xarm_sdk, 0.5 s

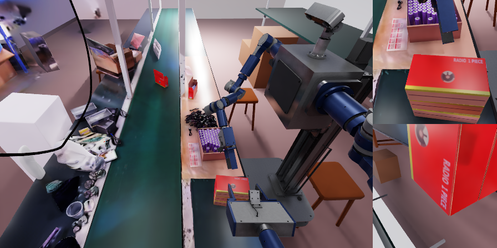R 311 203 170, -14 81 -57, -6 -58 -82, 85. L 337 395 308, -3 -89 -45, -100 3 -1, 86. Camera 542 711 887, -3 -75 -66, -100 3 0
right.set_servo_cartesian([310.6, 202.9, 170.2, -124.7, 7.2, 4.5])
right.set_gripper_position(843)
left.set_servo_cartesian([336.7, 394.8, 307.6, -179.1, -63.1, -92.7])
left.set_gripper_position(850)

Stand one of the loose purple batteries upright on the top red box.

right.set_servo_cartesian([352.7, 69.0, 210.8, -127.9, 6.2, -7.6])
right.set_gripper_position(850)
left.set_servo_cartesian([337.0, 375.9, 307.7, -179.2, -63.0, -92.2])
